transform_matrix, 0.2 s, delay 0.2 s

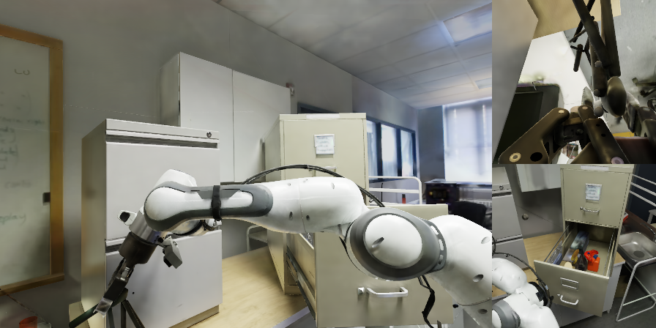R 694 479 234, 14 51 -85, -97 25 -1, 30. Camera 45 525 531, 82 -57 3, -57 -82 -2
matrix: -0.207 -0.969 0.138 0.694 -0.826 0.248 0.506 0.479 -0.524 -0.009 -0.851 0.234; gripper: 0.030

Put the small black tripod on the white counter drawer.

matrix: -0.165 -0.981 0.103 0.705 -0.834 0.195 0.516 0.479 -0.527 -0.001 -0.850 0.219; gripper: 0.000
